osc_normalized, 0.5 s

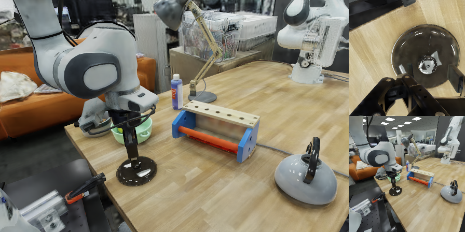R 309 139 61, 0 0 -100, 28 96 0, 53. Camera 175 -340 446, 44 76 -48, 85 -52 -5

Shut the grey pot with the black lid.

[0.005, 0.000, -0.031, 0.000, 0.000, 0.000, -0.18]
